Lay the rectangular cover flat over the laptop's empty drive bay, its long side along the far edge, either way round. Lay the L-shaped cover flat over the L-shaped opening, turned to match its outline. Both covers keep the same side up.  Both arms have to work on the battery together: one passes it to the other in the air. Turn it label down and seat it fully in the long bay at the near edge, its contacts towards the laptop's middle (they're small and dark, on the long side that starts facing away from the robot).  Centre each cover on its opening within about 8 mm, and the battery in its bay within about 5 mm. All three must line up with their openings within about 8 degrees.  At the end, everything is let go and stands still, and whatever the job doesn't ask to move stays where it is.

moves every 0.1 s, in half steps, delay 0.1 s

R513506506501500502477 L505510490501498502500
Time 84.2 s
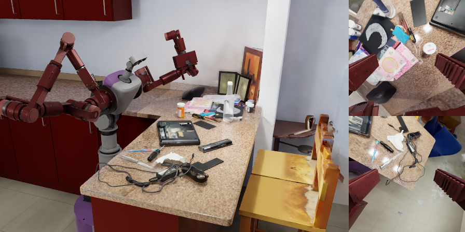C520 R418616597553583480518467407092e348613553 L526629790526596490415518450092e522619860

R530510513501496504478 L507520477
R559522524502494506492 L516542454503496508500e502494493
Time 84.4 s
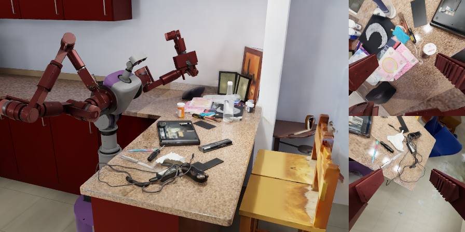C520 R420617598552583481518468407072e349612553 L527631788526596490416517449092e522619859

R587534535501494510500 L526562434504494511500e507494483
R601544541502494512500e534436513 L531572424504492511500
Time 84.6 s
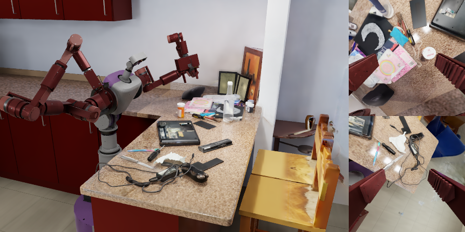C520 R426619601551584483520469407071e351609553 L529636783523597492416515448092e523619858

R609548545502492512500e544430516 L532578417503492514500
R609546545502492512500 L532582415505492515500
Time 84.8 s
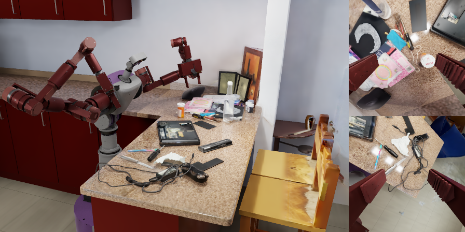C520 R437624605548587484524470407070e355603554 L533643775519598493418512445092e525620854

R613548545505492513500 L533582412505490513500
R613550545505492513500 L533580412503492514500
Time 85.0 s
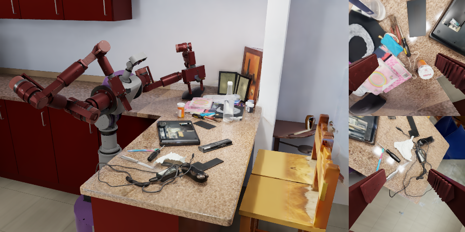C520 R452630611543589488528474408070e364594556 L538654764513599496420508441092e529623845

R611552546502492512500 L533580412503492514500
R612552548502492512500 L532584415505490515500
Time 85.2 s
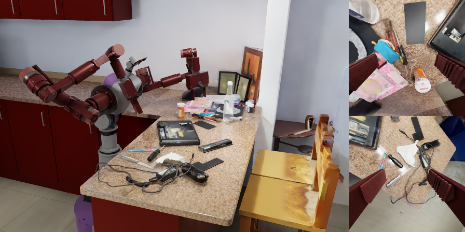C520 R463635615540591490531476408070e375588559 L542662755508600497422505438092e532625838

R612550548503492514500e612452537 L530586415505490515500
R612552548503492514500e618462541 L520582436502494512500
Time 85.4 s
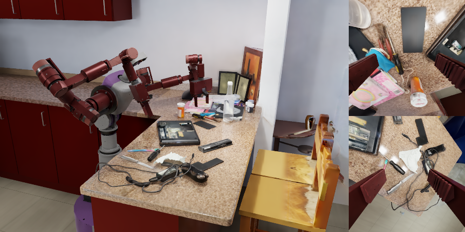C520 R472639619537593491533478408070e383584561 L546669748504600499424503435092e533627832

R609550546504492511500 L511576458500498506500
R612552548505490513500 L503564478
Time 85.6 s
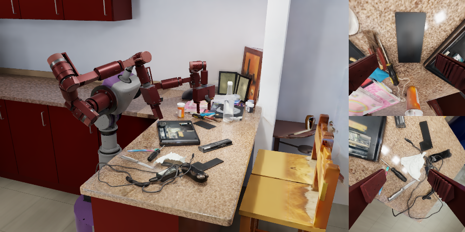C520 R487645625532595494537482409070e399580566 L549680741501600499426500433092e535631827

R609552546505492513500 L498550494
R613554550504492511500 L495534498
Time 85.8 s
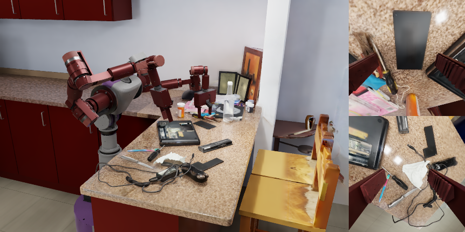C520 R499650629527596496540485409070e411580571 L549685740501600500426500433092e535634826

R613554550502492512500 L493520498
R611554550502492512500 L495508498
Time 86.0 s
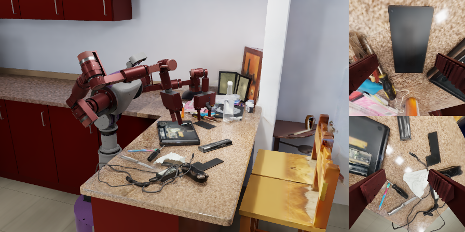C520 R511655634523597498542488410070e424582576 L549688740500600500426500433092e535636826

R611554552504490511500 L495502498
R609554551505492513500 L495498498
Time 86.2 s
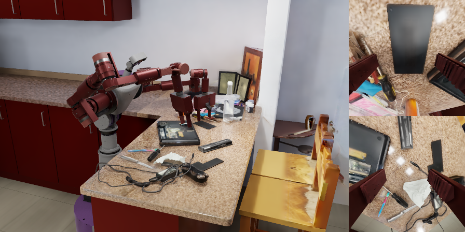C520 R519659637521598499545490411070e433585581 L548688740500600500426500433092e535636826

R611556550505492513500 L495498498
R609554551504492511500 L495498498
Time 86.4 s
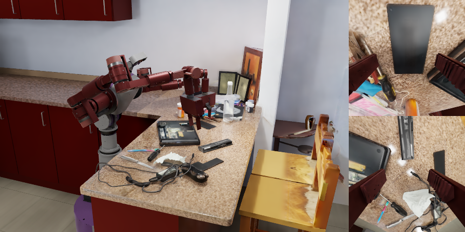C520 R531664642516599501547493412070e445590589 L548688740500600500426500433092e535636826

R610558553505492513500 L495498498
R585568544503494509500
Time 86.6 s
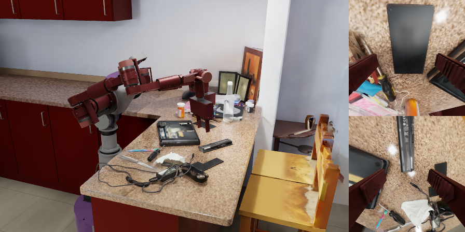C520 R543669646512599503550497413070e455596599 L548688740500600500425500433092e535636827

R559576536502496506500
R529566524
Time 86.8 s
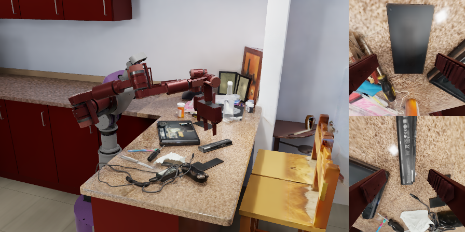C520 R551676650509600504551499414070e462603609 L548688740500600500425500433092e535636827

R510560509
R502540506
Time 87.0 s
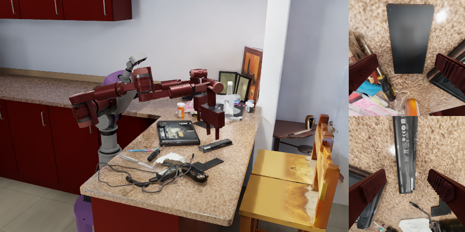C520 R554683652508600504552500415070e465607611 L548688740500600500425500433092e535636827

R500526506
R501514504
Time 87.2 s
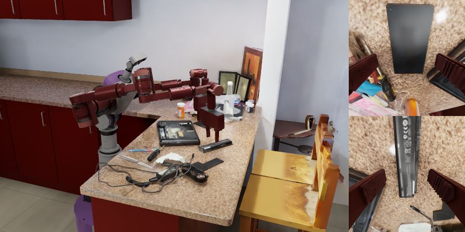C520 R553685652508600504552500415070e465608611 L548688740500600500425500433092e535636827

R503508503
R501504504
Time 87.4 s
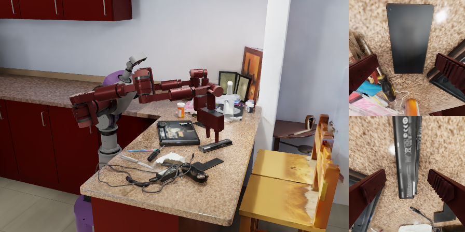C520 R553686652507600504552500415070e465609611 L548688740500600500425500433092e535636827

R501504504
R503504503
R502504506
R501502504
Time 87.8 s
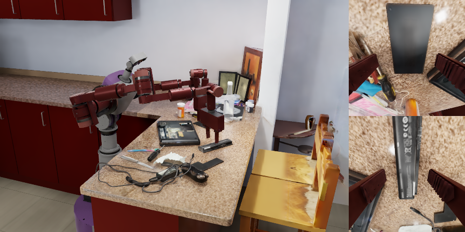C520 R553687652508600504552500415070e466609611 L548688740500600500425500433092e535636827

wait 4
R497506499 L499508496
R497514497500498500500 L497516492
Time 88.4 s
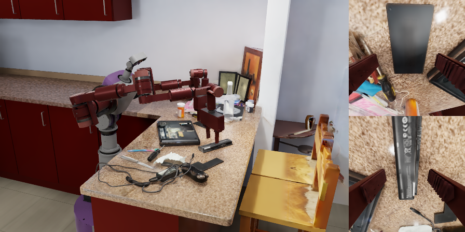C520 R554687652508600504552500415070e466609610 L548688740500600500425500434092e535636826

R496524495 L497526492502502499500
R496530495501498502500 L497534492
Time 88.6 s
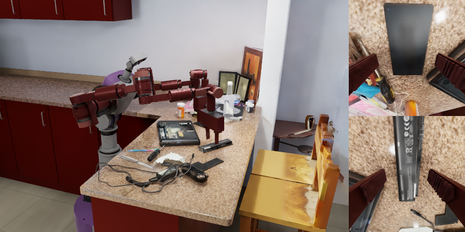C520 R553689652508600504553500415070e466610610 L548691739500600500425500434092e535637826

R497528497 L499530496
R497526499 L500524500
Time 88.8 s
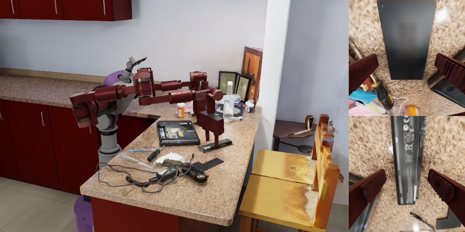C520 R553692651507600505553500416070e466612609 L548694739501600500425501434092e535638826

R499522498 L500516500
R500520500 L500510500
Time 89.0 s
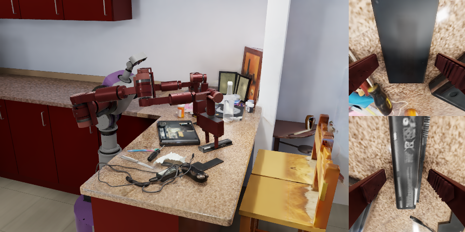C520 R553695651507600505554500416070e466613609 L547696738501600500424501434092e535639826

R500514500 L500504500
R500508500
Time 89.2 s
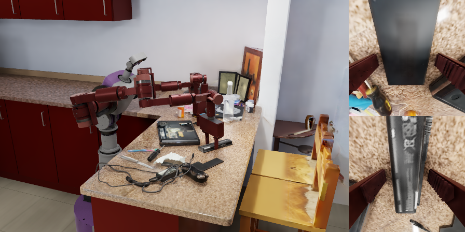C520 R553696651507600505554500416070e466613609 L547696738501600500424501434092e535640826

hold
hold
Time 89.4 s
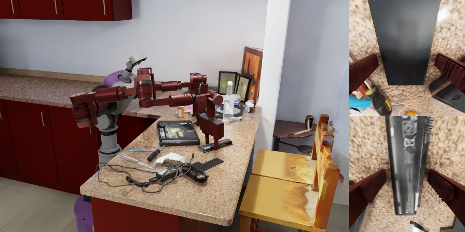C520 R553697651507600505554500416070e466614608 L547696738501600500424501434092e535640826

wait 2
L500502500
L501504502
L503504501
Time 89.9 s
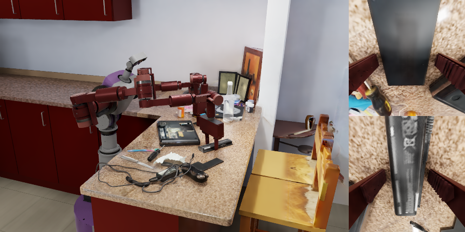C520 R553697651507600505554500416070e466614608 L547697738501600500424501434092e535640826

L503504501
L500504500
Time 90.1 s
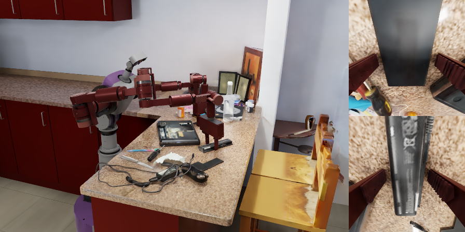C520 R553697651507600505554500416070e466614608 L548697738501600500425501434092e535640826

L500506500
L500506500
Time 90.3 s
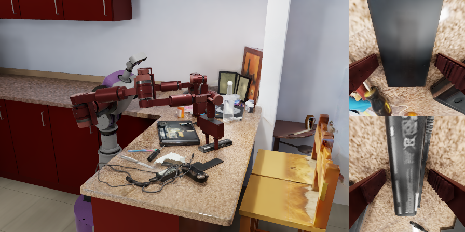C520 R553697651507600505554500416070e466614608 L548697738501600500425501434092e535640826

L500506500
L500504500
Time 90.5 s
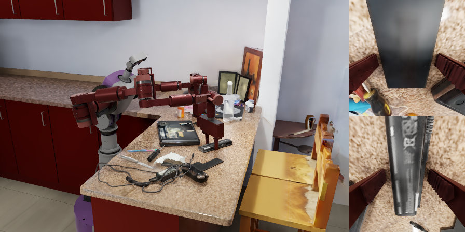C520 R553697651507600505554500416070e466614608 L548698738501600500425501434092e535641826

L500500500
hold
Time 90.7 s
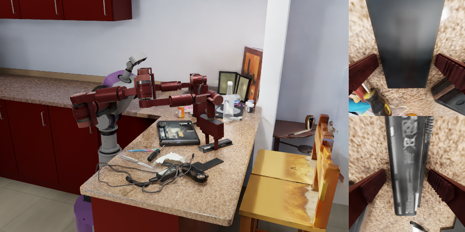C520 R553697651507600505554500416070e466614608 L548698738501600500424501435092e535641826

L500500500
hold
R500500500500500500460 L500500500500500500460
R500500500500500500460 L500500500500500500460
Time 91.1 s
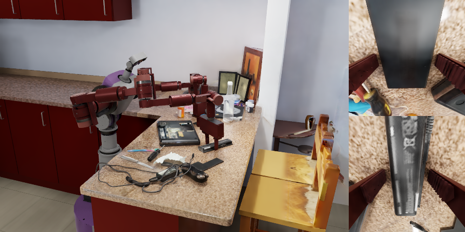C520 R553697651507600504554500416051e466614608 L548698738500600500424500435080e535641826

R500500500500500500460 L500500500500500500460
R500500500500500500460 L500500500500500500460
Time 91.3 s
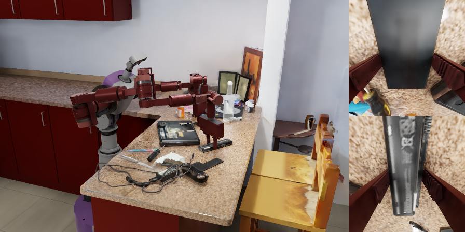C520 R553697651507600504554500416051e466614608 L548698738501600500424500435080e535641826

R500500500500500500460 L500500500500500500460
R500492500 L500492500
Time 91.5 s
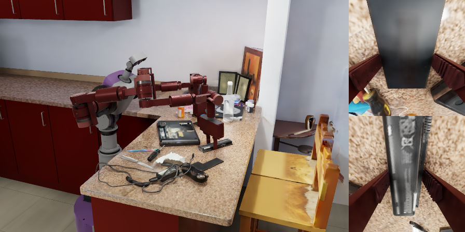C520 R553697651507600504554500416051e466614608 L548698738501600500424500435080e535641826

R500484500 L500484500
R500468500 L500468500
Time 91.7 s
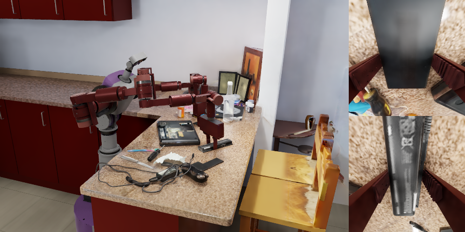C520 R553697651506600504554500416051e466613609 L548697739500600500425501434080e535640826

R500458500 L500456500
R502448499 L500448500
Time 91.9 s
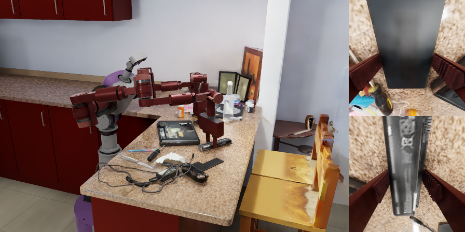C520 R552692650506600504553500415051e466611609 L548693739500600501425501434080e535638826

R500442500 L500442500
R501464502 L501464497
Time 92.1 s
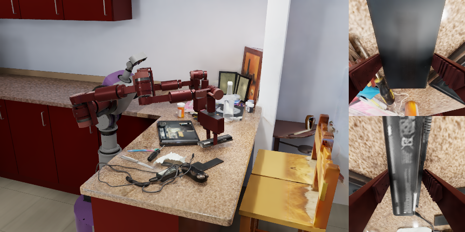C520 R553688650506600504553500415051e465610609 L548689739500600501425501434080e535636825

R501488502 L501490497
hold
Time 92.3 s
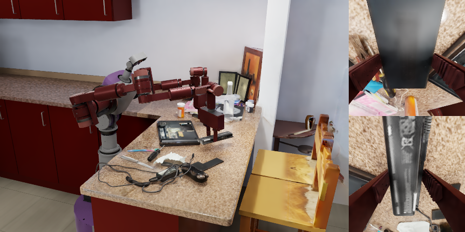C520 R553685650507600504553500415051e465608610 L548685739501600500425501434080e535634825

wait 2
R498488501 L491492493500504500490
R494476502 L485484486500510500490
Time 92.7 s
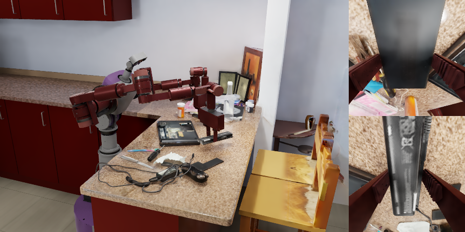C520 R552684650506600504553500415051e465608610 L548685738500600500425500434080e535634824

R483450495 L463480466500522500490
R474430486504498499490 L445480451500530500490
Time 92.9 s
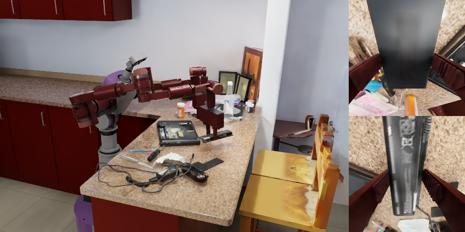C520 R551681651506600504554500416051e464606609 L545684737500600501421501438080e536633822

R465428466521490488490 L429490436500540500490
R456432448538482480490 L422498430500548500490
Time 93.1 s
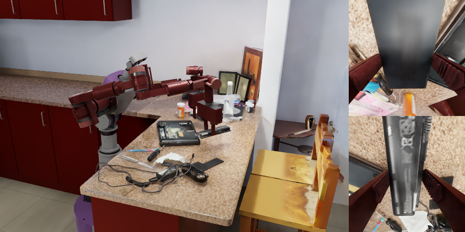C520 R548674650508599509556503417051e460603603 L539682731500600501414501449080e536632817

R449436433540482480490 L419502427500550500490
R450438429540484480490 L419504427500550500490
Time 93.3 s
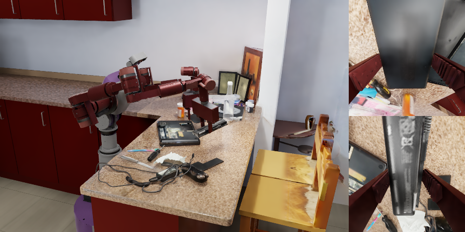C520 R542665641515595527563512424051e448602584 L529682721500600501405501470080e535631807

R451442432538484480490 L441512446500534500490
R454444436536486481490 L465520468498518501490
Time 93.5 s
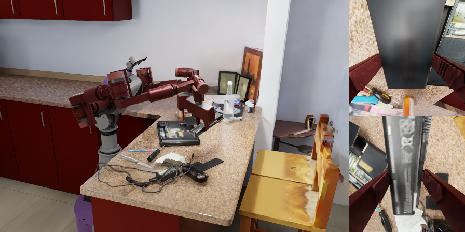C520 R536659635519589541570517430051e438605571 L521683714500600500401500484080e535631801

R464456447527488486490 L485522486500508500490
R470462457524490490490 L494522496
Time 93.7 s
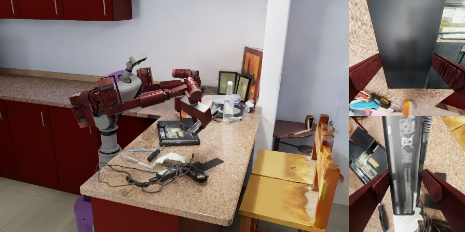C520 R533655630522584549573519435051e433608565 L520684713500600500401500486080e535631800

R481476475516494492490 L498516501
R488488483509498497490 L500510500
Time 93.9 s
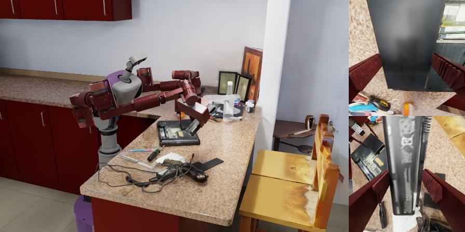C520 R530652627523579556576522439051e428611561 L520686713501600500401501487080e535632799

R495494491 L500504500
hold
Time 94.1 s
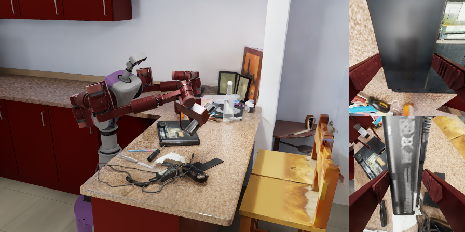C520 R529651625523577559577523440051e426612559 L520687713501600500401501488080e535632799

hold
hold
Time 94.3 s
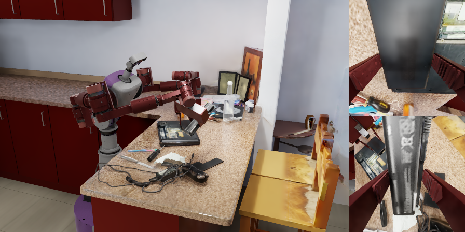C520 R529651625523577559577523440051e426612559 L520687713501600500401501487080e535633799

L497504497
L492510496498502501490
L492512496
L495512498
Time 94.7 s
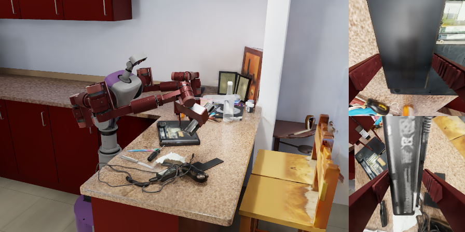C520 R529651625523577559577523440051e426612559 L519688712500600499401500489080e535634799

L497508499
L500506500
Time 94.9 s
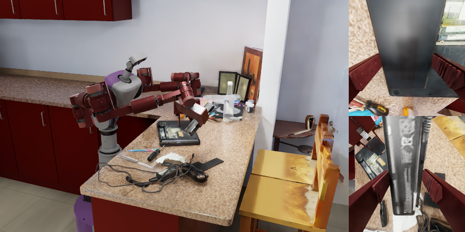C520 R529651625523577559577523440051e426612559 L518689712500600499401500489080e535634799

L500502500500500500514
L500500500500500500514
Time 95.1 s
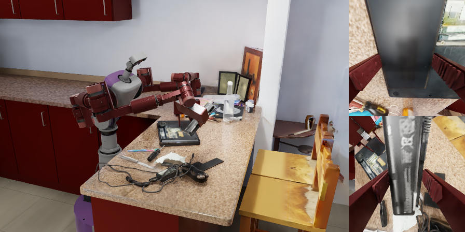C520 R529651625523577559577523440051e426612559 L518690712500600499401500489083e535634799

L500500500500500500509
hold
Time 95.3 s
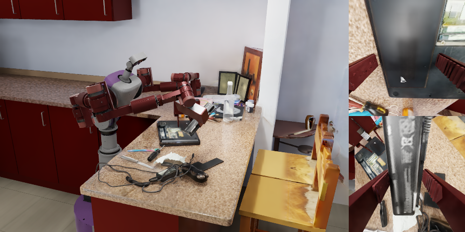C520 R529651625523577559577523440051e426612559 L518690712500600499401500489094e535634799

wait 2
R500494506502500499490 L500492500
R500488513506500498490 L500482500
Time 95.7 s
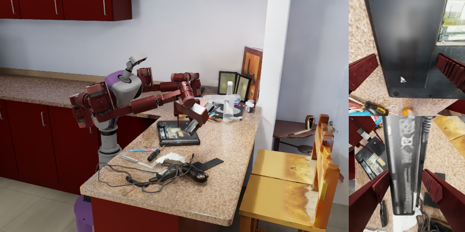C520 R529650626523577560577523441051e426612559 L518690712500600499401500489094e535634799

R498476530518502496490 L501458502498500501479
R498466543525504493490 L502438506498500501479
